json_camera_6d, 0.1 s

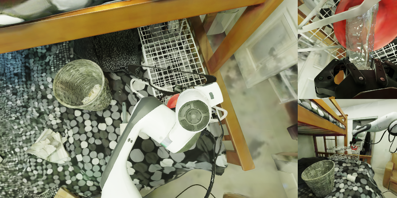R 176 -29 688, 23 -19 95, -89 -43 13, 50. Camera 1070, 1 -26 -97
{"arm": {"position": [0.176, -0.029, 0.688], "rotation": [-0.387, 0.882, 0.269, -0.894, -0.431, 0.126], "gripper": 0.050}}

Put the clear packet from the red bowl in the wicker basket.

{"arm": {"position": [0.176, -0.030, 0.687], "rotation": [-0.387, 0.882, 0.268, -0.894, -0.430, 0.126], "gripper": 0.010}}
